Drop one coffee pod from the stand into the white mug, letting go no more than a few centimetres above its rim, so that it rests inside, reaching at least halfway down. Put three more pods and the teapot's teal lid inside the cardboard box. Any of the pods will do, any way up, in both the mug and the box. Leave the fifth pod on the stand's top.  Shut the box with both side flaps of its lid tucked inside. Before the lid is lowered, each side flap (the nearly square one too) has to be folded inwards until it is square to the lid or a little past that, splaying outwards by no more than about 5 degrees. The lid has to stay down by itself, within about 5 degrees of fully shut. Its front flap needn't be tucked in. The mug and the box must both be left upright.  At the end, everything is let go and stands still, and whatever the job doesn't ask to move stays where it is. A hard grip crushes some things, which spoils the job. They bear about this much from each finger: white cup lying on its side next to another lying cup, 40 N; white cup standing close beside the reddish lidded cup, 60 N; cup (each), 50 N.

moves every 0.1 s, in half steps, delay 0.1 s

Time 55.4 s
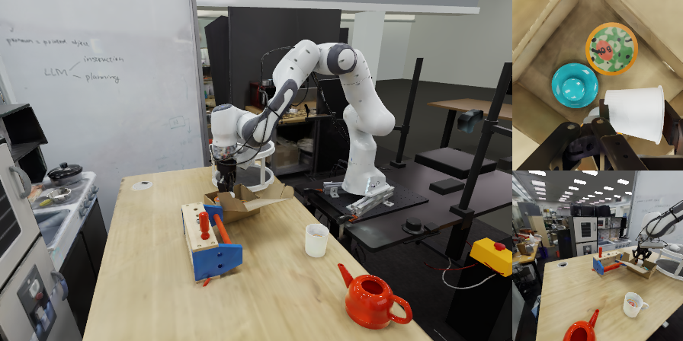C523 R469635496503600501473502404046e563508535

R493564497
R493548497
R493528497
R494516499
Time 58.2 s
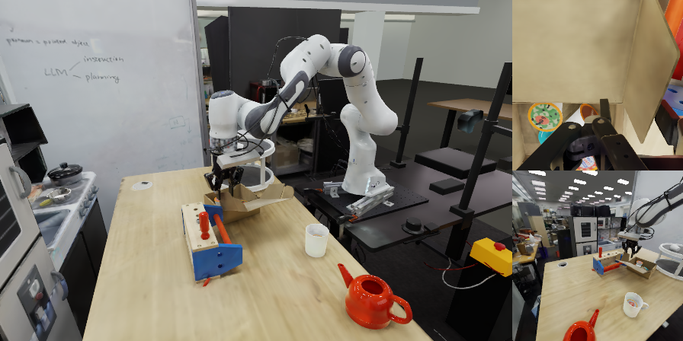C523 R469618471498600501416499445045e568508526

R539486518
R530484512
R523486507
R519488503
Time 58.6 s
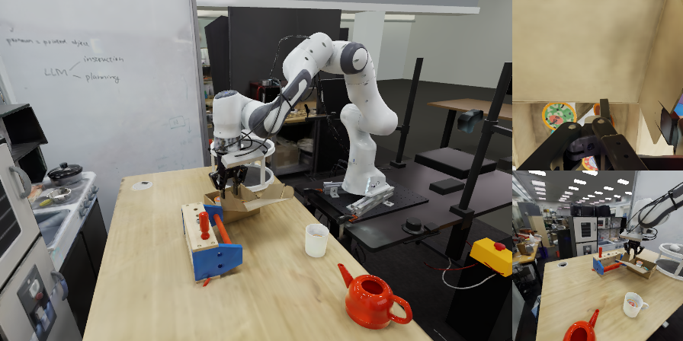C523 R473618474499600502416500445045e570506527

R514490502
R508492499
R504496497
hold
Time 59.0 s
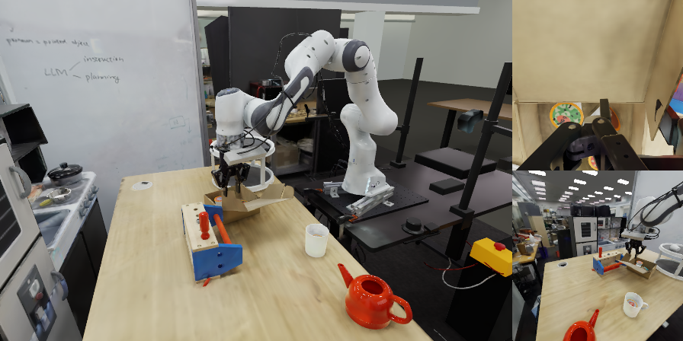C523 R475616475500600501416500446045e571504528

R499502496
R499502496
R497502496
R497502496
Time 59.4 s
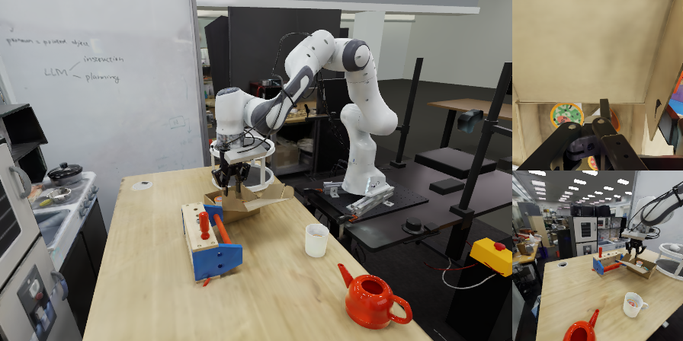C523 R475616475500600500416500445045e571504529

R498502498
R496502499
R496502499
R496502499
R498486500
R498472500
R504452499
R512436498504502499500
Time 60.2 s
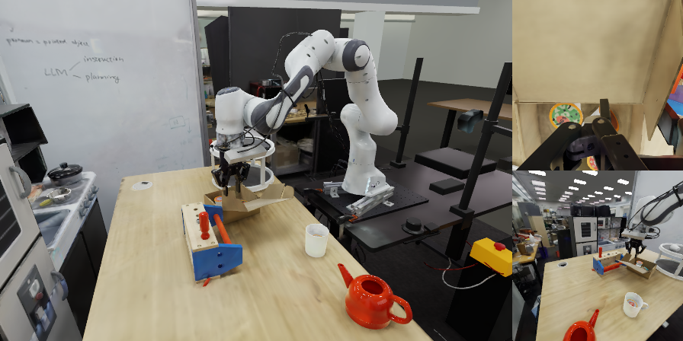C523 R474615474500600500417499445045e572503529

R555436514506502501505
R591444526510502502505
R637460548513502504508
R674470566517504505500
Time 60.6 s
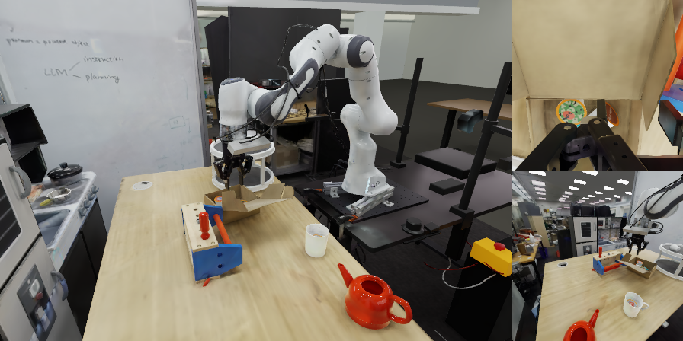C523 R479608474499600500417499444050e577499531

R686478576515504508508
R684480579514504510500
R647508570510504511505
R610536560508506511500
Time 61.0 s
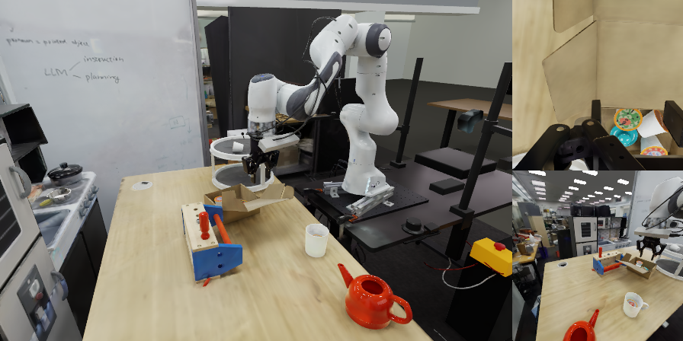C523 R503606481499600507418503443059e592491539

R559570543504506510500
R523596531503506508500
R503586520503504506500
R492570515503504506500
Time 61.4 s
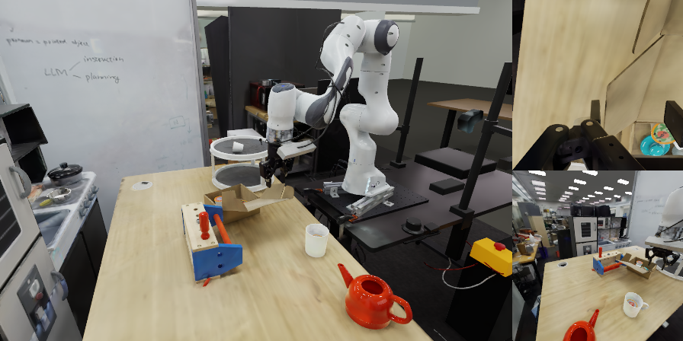C523 R514615487496600508417502444060e598489543

R481540505505506505494
R473514498505506507494
R469492493514504510489
R462478488522502513494
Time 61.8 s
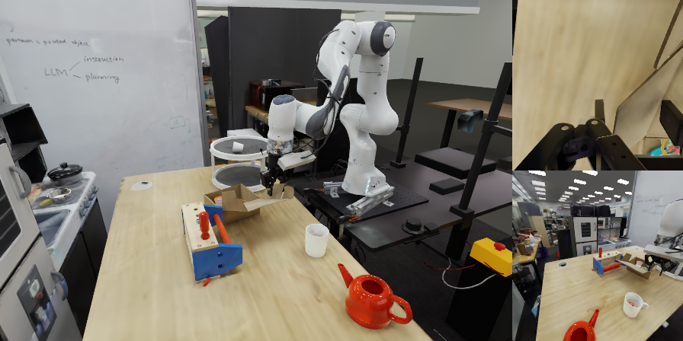C523 R514623488496599509417502444053e595490540

R461466482533500517486
R464458475543500518491
R467460473547500519481
R469464470547498519489
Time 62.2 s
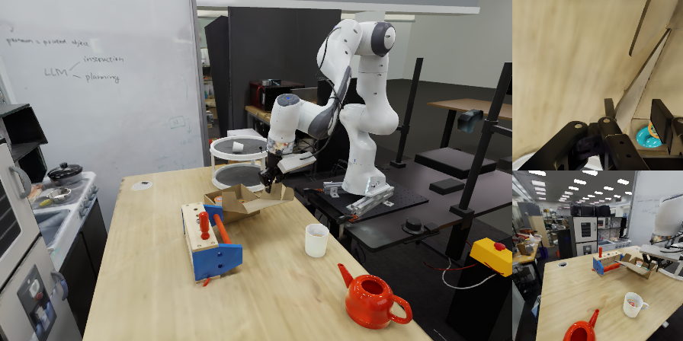C523 R510618487489597523419504442037e594491538

R470476476539500518486
R471484482533500515495
R471498494522504513500
R470506503516504510500
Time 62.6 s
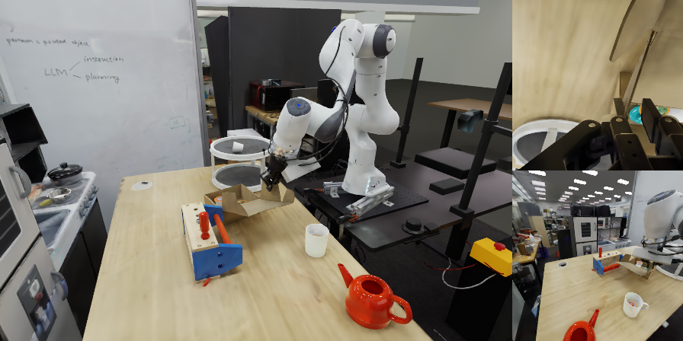C523 R509615483482591538420510440021e591493533

R475506506509506509478
R477502506507506507478
R479496505507506507481
R479492505505504507491
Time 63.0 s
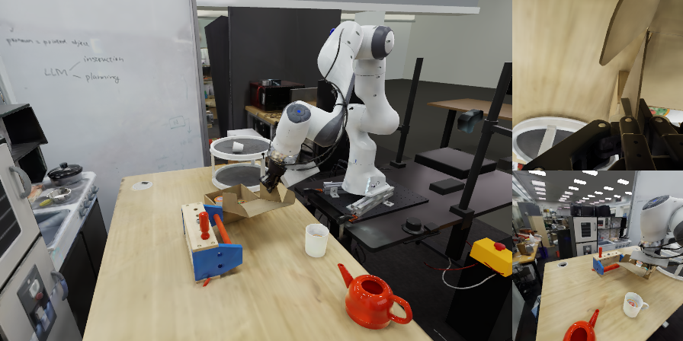C523 R508617483482589541420511441006e589494531

R481492505505504507500
R481492505505504507500
R483490505503504504500
R486492504498504500496
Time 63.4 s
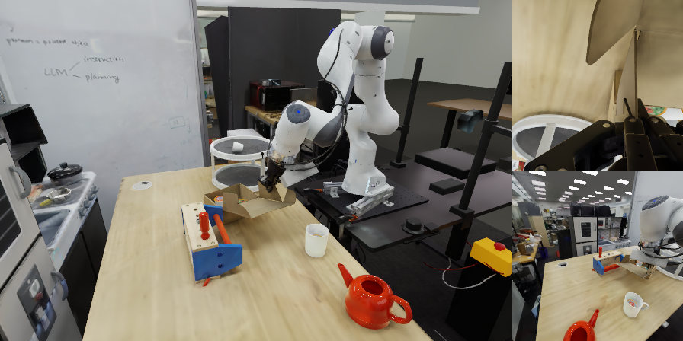C523 R507617484481589542420510441003e589494530

R491490505491502493496
R495490507482500489496
R498486510468498479496
R496480515457496472496
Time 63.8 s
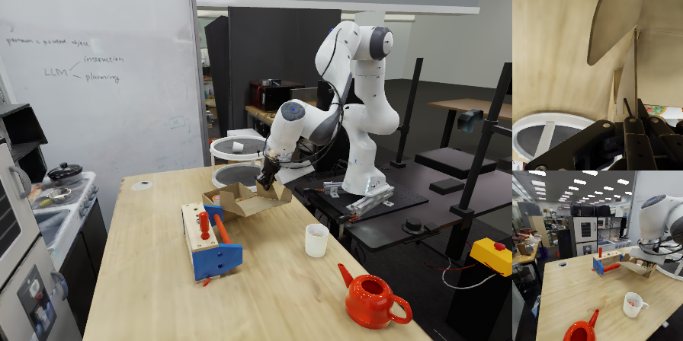C523 R505616485483590540418510443003e588494531

R492470526449496469496
R491466534444496468496
R492470538441496469496
R492474538441496469496
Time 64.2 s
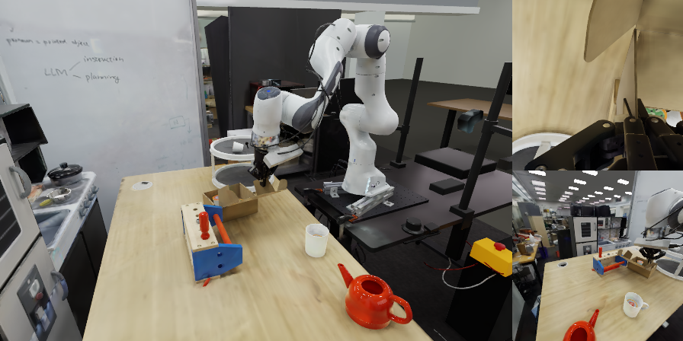C523 R502613488499598519419511442003e588493536

R491480536441496471496
R491484536441496471496
R491488534443494470496
R491492534442494468496
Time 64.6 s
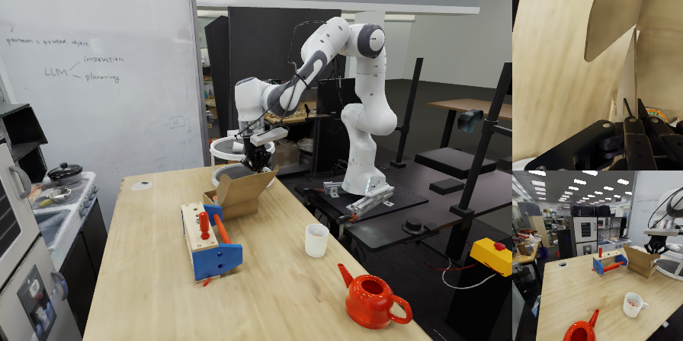C523 R499610494515598491420507440003e587492542

R484498529442496466496
R478502526442496466496
R471508523444496468496
R469512521445496470496
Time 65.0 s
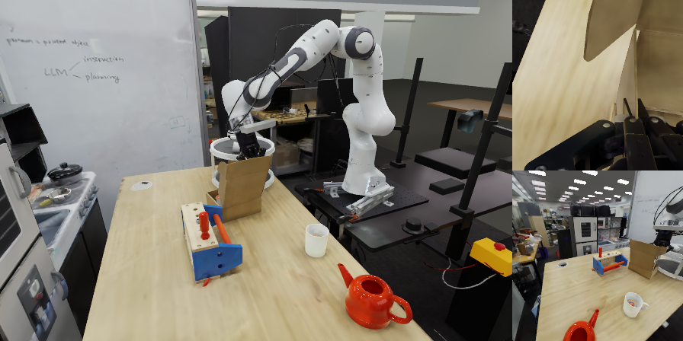C523 R497609500531589466421504438003e581494545

R472514514452498475496
R475514510458498478496
R480512503469500485496
R483510497478500489496
